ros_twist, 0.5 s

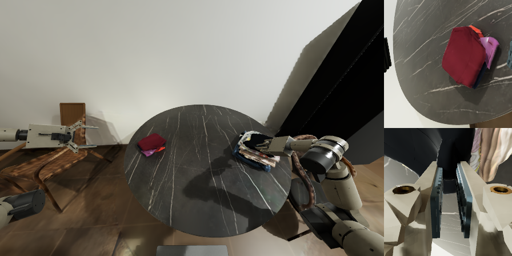R 595 -398 168, 65 12 -75, -67 55 -49, 9. L 542 444 303, 52 -67 -53, -63 12 -77, 76. Base. Camera 167 -1 650, 79 0 -62, 0 -100 0

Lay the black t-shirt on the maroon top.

right_twist: {linear: {x: 0.004, y: -0.002, z: 0.036}, angular: {x: 0.00, y: 0.00, z: 0.00}}
right_gripper: {position: 0.000}
left_twist: {linear: {x: 0.000, y: 0.000, z: 0.000}, angular: {x: 0.00, y: 0.00, z: 0.00}}
left_gripper: {position: 0.076}
cmd_vel: {linear: {x: 0.000, y: 0.000}, angular: {z: 0.000}}
